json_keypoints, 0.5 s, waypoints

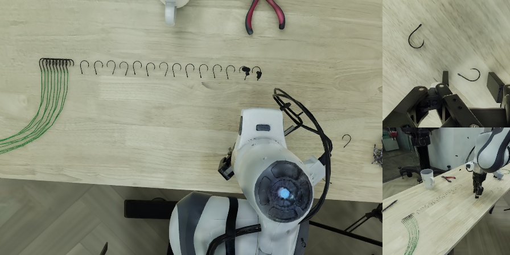R 501 -109 12, -3 1 -100, -70 72 2, 54. Camera 645 -10 751, -15 2 -99, 1 -100 -2
{"arm": {"points": [504.6, -109.9, 132.4, 527.0, -135.5, 11.5, 475.5, -82.4, 13.3]}}

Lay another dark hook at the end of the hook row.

{"arm": {"points": [497.2, -110.9, 130.9, 521.4, -138.6, 10.9, 472.9, -82.7, 11.0]}}
